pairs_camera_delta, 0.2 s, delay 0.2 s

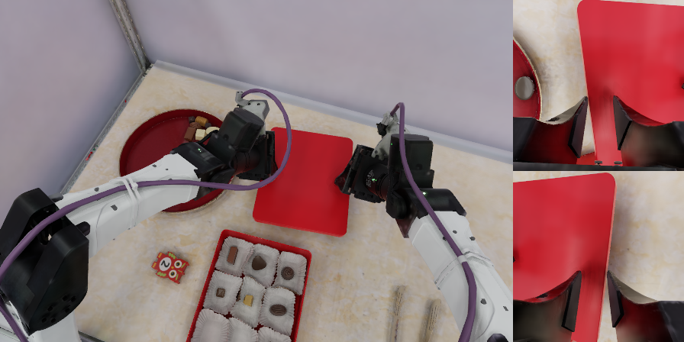R 201 22 724, -21 -27 94, 93 24 27, 36. L 23 -10 742, 45 -16 88, 89 10 -44, 35. Camera 750, 0 -46 -89

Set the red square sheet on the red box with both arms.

R: position x=-14 y=-28 z=-52 rotation rx=+3.2 ry=-2.7 rz=-0.9 grip=-2 | L: position x=+13 y=-23 z=-53 rotation rx=+1.6 ry=+4.2 rz=-0.7 grip=-1
